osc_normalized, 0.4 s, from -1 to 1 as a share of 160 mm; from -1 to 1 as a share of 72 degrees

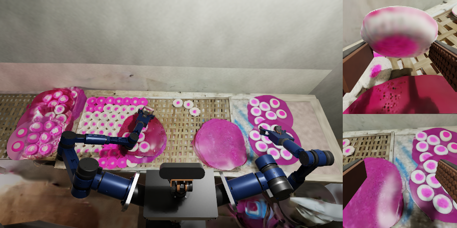R 318 -506 354, 76 3 -65, -2 -100 -7, 75. L 599 213 96, 89 -17 -43, -31 -91 -27, 65. Camera -188 32 1352, 51 0 -86, 1 -100 0

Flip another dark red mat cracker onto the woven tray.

[0.000, 0.000, 0.000, 0.000, 0.000, 0.000, -0.99, 0.464, -0.525, -0.084, -0.179, -0.036, 0.110, -0.18]
